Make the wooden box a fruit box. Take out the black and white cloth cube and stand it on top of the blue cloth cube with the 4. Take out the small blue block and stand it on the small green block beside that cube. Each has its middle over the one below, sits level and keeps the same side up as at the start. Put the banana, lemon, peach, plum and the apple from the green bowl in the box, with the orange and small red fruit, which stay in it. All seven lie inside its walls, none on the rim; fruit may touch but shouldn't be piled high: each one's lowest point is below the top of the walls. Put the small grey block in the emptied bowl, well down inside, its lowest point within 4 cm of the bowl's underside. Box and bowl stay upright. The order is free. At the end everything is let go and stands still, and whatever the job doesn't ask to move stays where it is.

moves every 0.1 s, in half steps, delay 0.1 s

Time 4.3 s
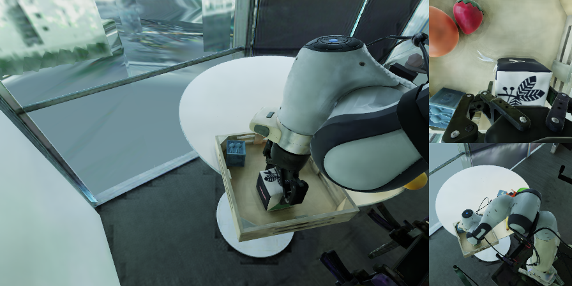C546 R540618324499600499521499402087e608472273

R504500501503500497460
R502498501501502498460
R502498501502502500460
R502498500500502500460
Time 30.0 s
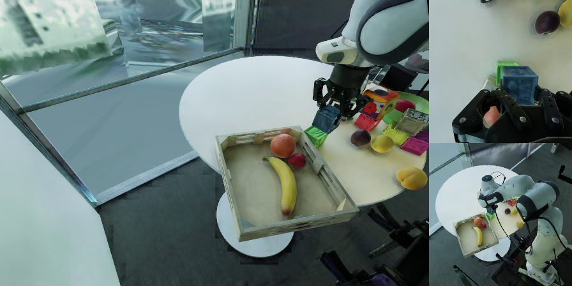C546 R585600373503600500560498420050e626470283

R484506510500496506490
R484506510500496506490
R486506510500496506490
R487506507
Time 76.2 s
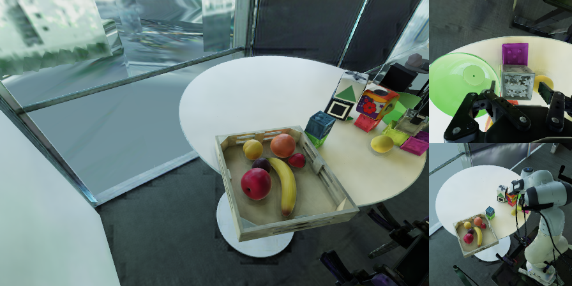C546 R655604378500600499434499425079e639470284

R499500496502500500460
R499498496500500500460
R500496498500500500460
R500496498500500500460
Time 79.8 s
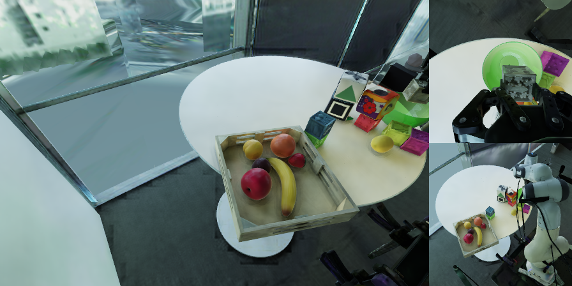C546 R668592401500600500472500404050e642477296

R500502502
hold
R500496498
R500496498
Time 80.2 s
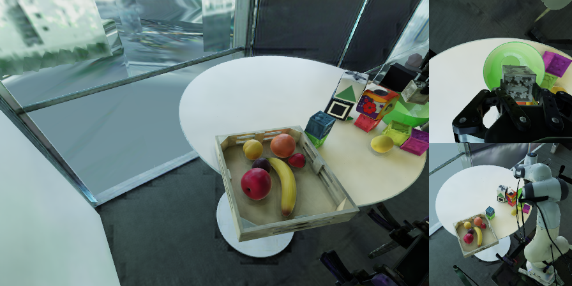C546 R668593402500600500472500404050e642478297

R499498496
R499498496
R499498496
R499498496
R499498496
R499498496
R500522500
R500546506
R500578506
R502606510
R504608507
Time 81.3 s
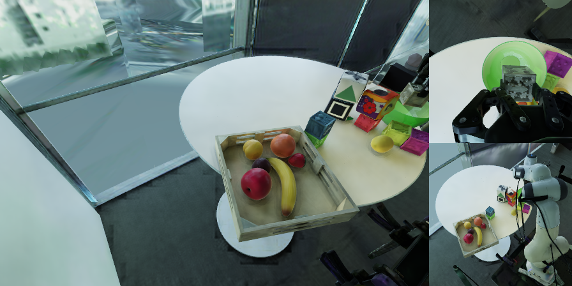C546 R668597402499600499471499404050e642479299

R503598503
R502574501
R500554502
R500536498
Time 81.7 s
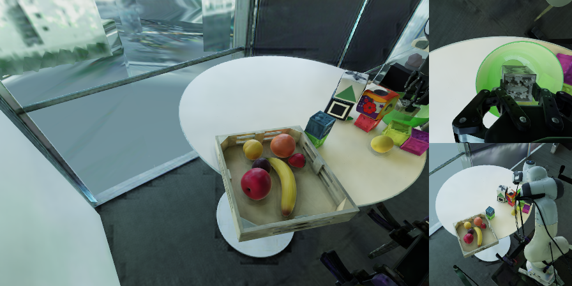C546 R668611402499600498471498404050e643484305

R500528494
R500518494
R501514496
R500510500
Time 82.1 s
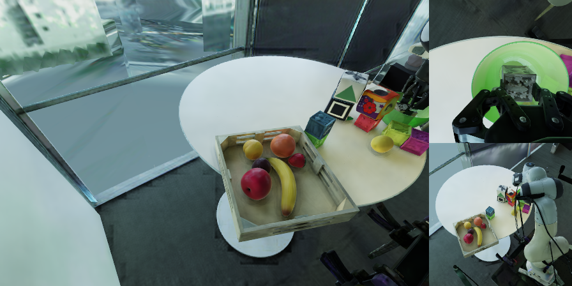C546 R668614401499600498471498404050e643485306

R500508500
R500508500
R500508500
R500506500504500499514
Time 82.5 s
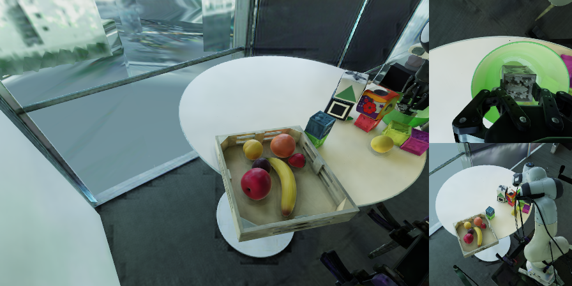C546 R668615401500600499471499404050e643485306

R500504500502500500514
R500502500500500500514
R500498500500500500509
hold
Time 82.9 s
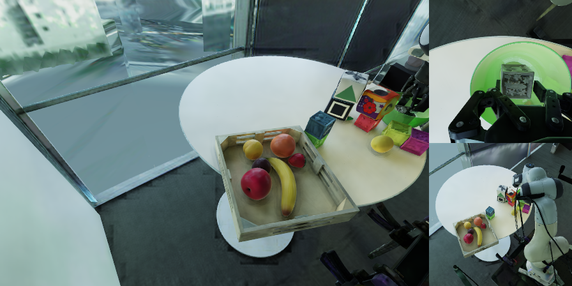C546 R668616401500600500472500404064e643485306

hold
R499470494
R497442488
R490396478500494500513
R480358464498488500513
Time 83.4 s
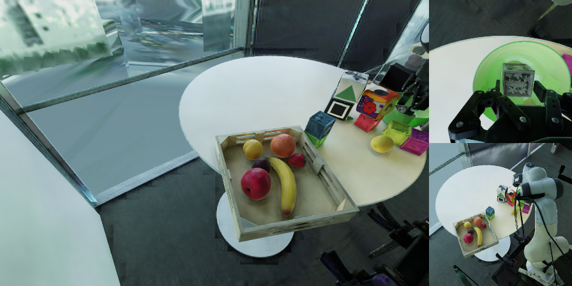C546 R668613402500600501472501404065e643484304

R458344434496470499511
R440344410495454497500
R417370385495438495500
R401394368495428495500
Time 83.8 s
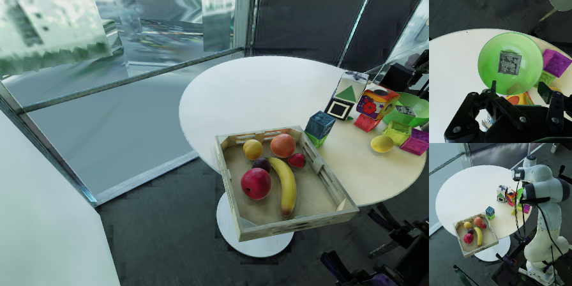C546 R662592398498600503486502401077e642474292

R396418359495422495500
R398430357494420493500
R412462372496424493500
R424492389496432493500
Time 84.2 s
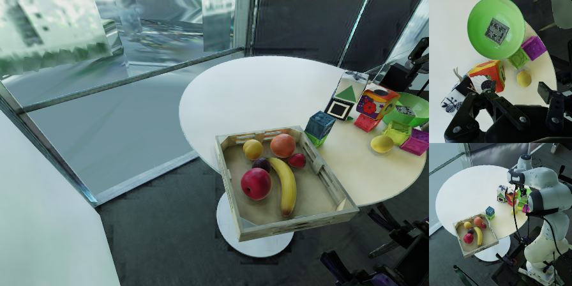C546 R645580383497600502525502403077e640466275

R445552415497446495500
R464602439499458494500
R485638465500472494500
R495656481499484494500
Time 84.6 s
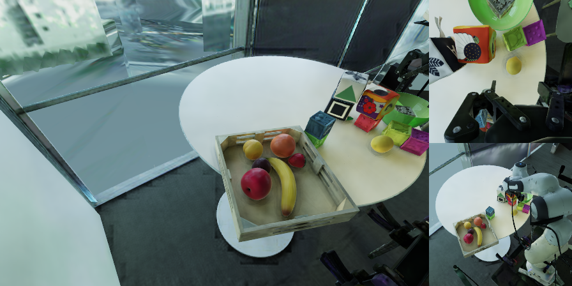C546 R634586371498600501550502414077e638463267

R503638487499492496500
R505614488
R503570495
R500534500
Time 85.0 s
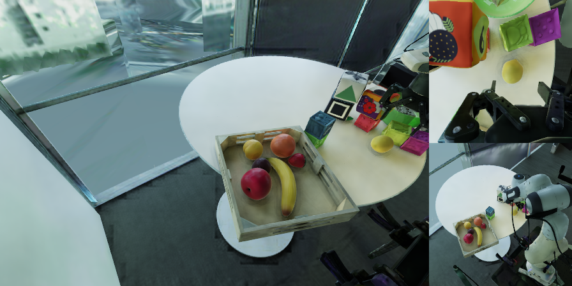C546 R634606367499600500555500416077e637466276

R497508503
R497498505
R497496503
R497498503
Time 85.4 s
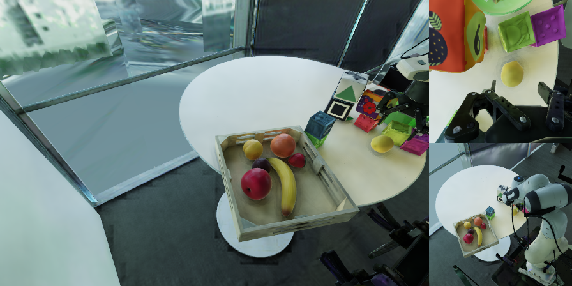C546 R635609367499600500555500416077e636467279

R497498503
hold
hold
R502498501
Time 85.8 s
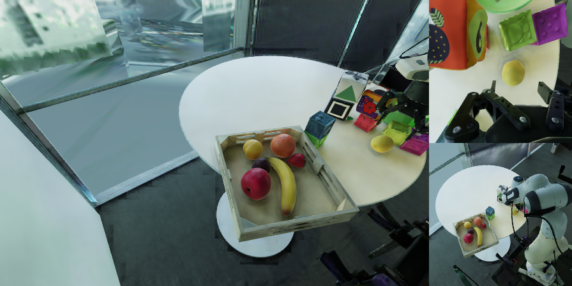C546 R634609367499600500555501417077e636467279

R504498501
hold
hold
hold
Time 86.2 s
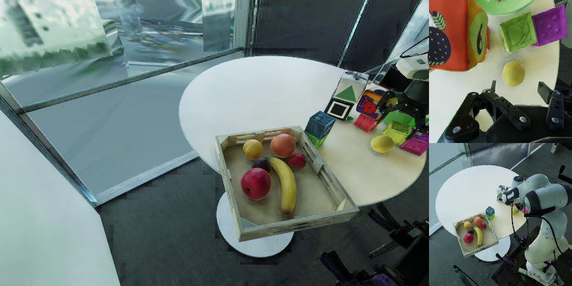C546 R634608368499600501555501416077e636467279

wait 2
R499528504498504499500
R501556510498510499500
R501576510498512499500
R501590512500516498500
R501584510500514498500
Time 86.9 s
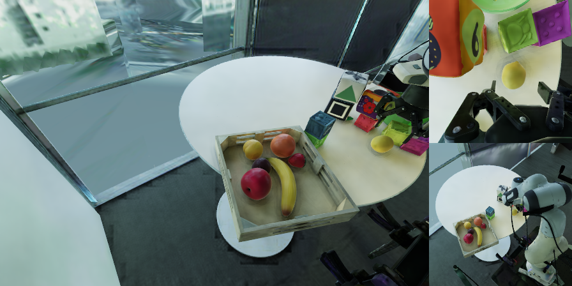C546 R634613368499600500553500415077e636469282

R501572510500512500500
R500552506502510500500
R497540503502508500500
R497526503502506500500
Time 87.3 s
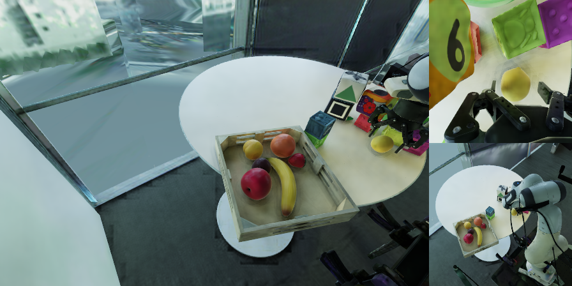C546 R635622367500600499550499413077e635473289

R495516503
R495512503
R493510504
R495510503
R495510503
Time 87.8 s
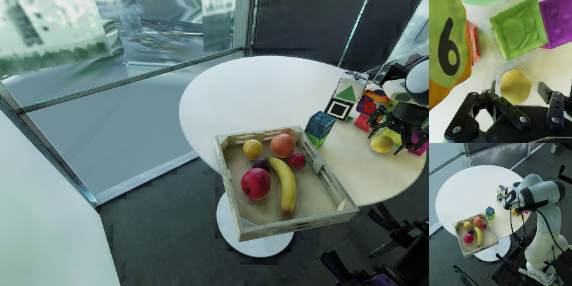C546 R635624367500600499549499413077e634473291

R494510501502504500460
R494508501500502500460
R496504501500500500460
R498502500500500500460
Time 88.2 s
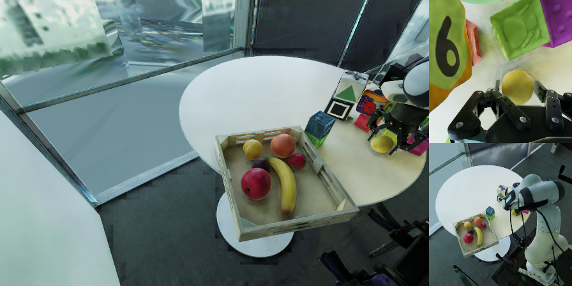C546 R635625367500600500548500412060e634474291

R502498501500500500460
R502498501500500500460
R502500501500500500460
R502500501500500500460
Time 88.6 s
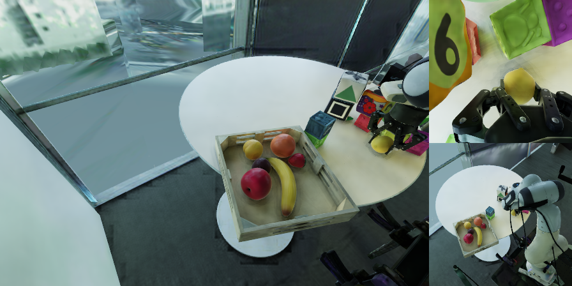C546 R634625367500600500547500412050e634474291

R501478496500500500460
R499456490
R470440472
R439426454
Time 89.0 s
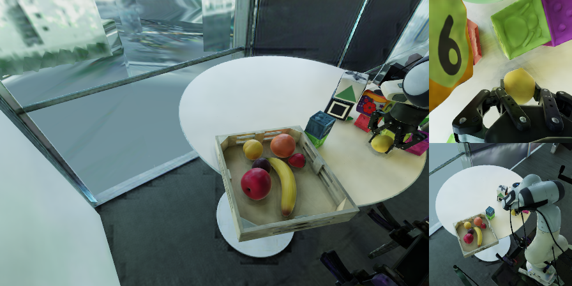C546 R634624368500600500547500412050e634473290

R398420423
R369416399
R355414386
R356414380
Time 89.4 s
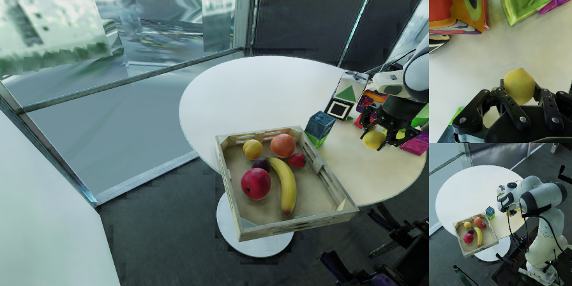C546 R618616362499600501546501411050e632469281

R363414382
R370416385
R373418390
R376420393
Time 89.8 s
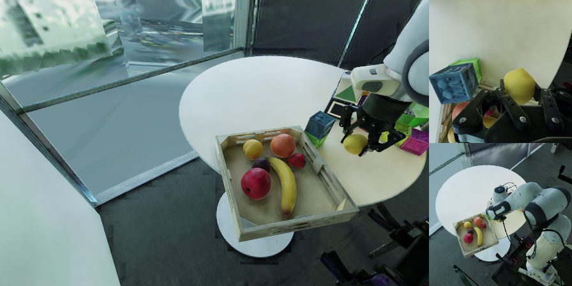C546 R593605348498600500547501412050e630464267

R385432403
R393444412
R421498440
R442546467
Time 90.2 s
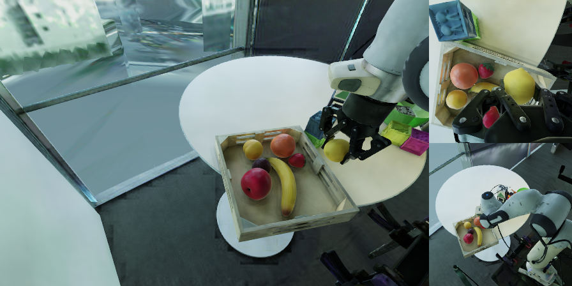C546 R572597334498600501547502412050e629462258

R473592490
R487626507
R499624511
R502610508
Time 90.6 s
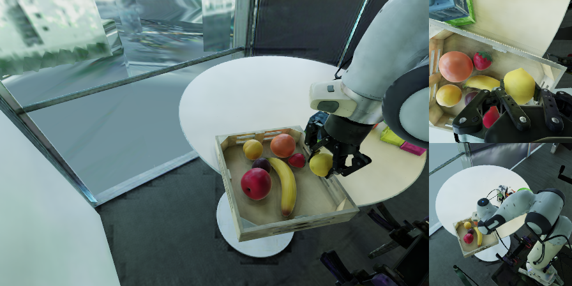C546 R566607331498600500547501412050e624464264

R504580509
R505556511
R509534510
R512524505
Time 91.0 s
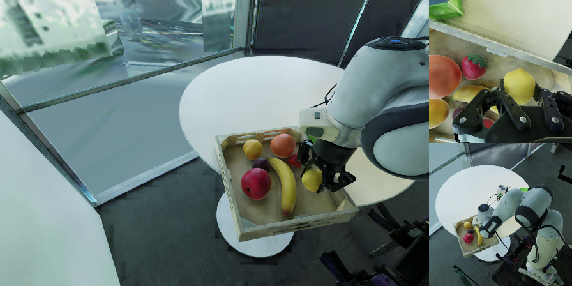C546 R566621330499600498546499411050e619469275

R512512505
R510506506
R510502506
R510500506
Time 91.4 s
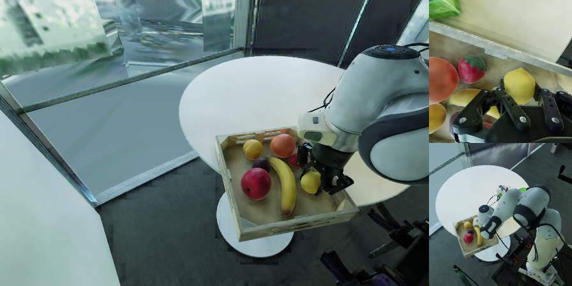C546 R566623330499600498546499411050e617470277

R510500506
R510500506
R509498504503498497514
R504498501502498500514
